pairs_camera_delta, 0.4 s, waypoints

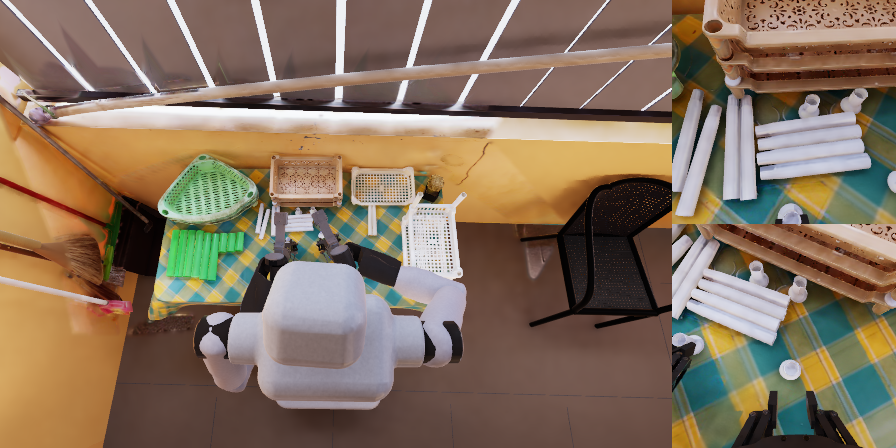R -40 55 1288, -24 -19 95, 90 -40 15, 26. L -185 69 1317, 0 -24 97, 100 2 0, 15. Camera 1309, 1 -31 -95

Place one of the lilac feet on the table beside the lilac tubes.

R: position x=-9 y=-11 z=+33 rotation rx=+0.1 ry=+0.0 rz=-0.2 grip=+1 | L: position x=+0 y=+0 z=+0 grip=+12
